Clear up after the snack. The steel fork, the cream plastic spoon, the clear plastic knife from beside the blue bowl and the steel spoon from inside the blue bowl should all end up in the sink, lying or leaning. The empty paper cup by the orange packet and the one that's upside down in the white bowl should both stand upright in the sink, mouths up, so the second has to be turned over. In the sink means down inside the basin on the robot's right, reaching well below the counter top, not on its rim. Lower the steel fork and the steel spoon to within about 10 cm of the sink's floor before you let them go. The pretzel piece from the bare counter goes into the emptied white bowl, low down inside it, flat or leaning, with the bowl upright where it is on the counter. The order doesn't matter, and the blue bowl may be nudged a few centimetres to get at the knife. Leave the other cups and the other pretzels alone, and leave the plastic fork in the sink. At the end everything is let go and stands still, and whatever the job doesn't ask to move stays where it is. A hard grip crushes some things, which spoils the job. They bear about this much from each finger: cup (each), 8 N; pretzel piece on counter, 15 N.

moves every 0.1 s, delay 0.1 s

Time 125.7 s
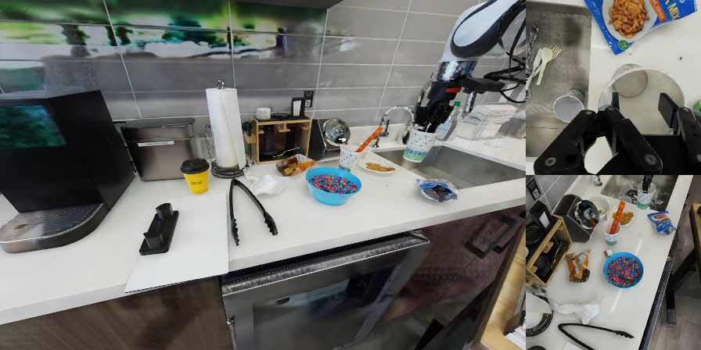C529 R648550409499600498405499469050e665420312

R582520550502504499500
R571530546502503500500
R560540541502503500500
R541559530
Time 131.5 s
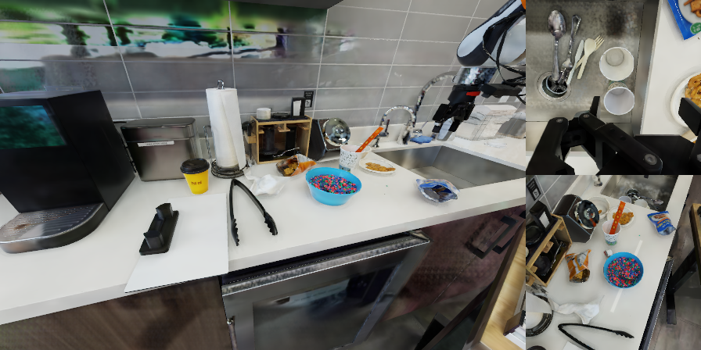C529 R677553423497600501404498473089e666423324

R507500499498501497500
R507499500498501497500
R507499500498501497500
R506498501
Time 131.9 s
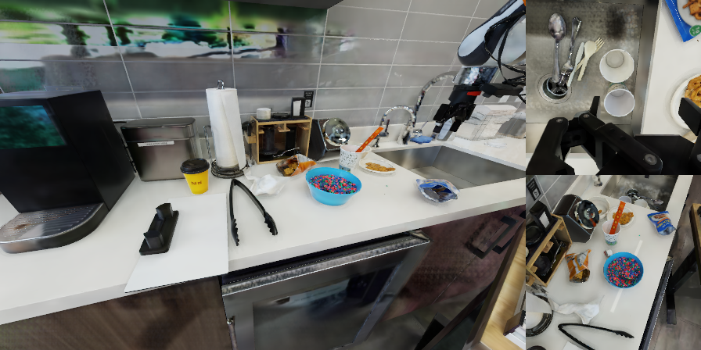C529 R677553422498600501404498473089e666423323

R504498503
R502498504
R501499504
R501500503
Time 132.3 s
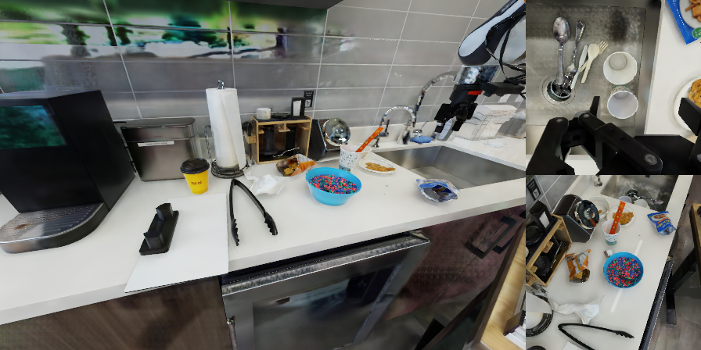C529 R678552422500600500403500474089e666423323

R501501502
R501502501
R501503501
R500503501
R500502501
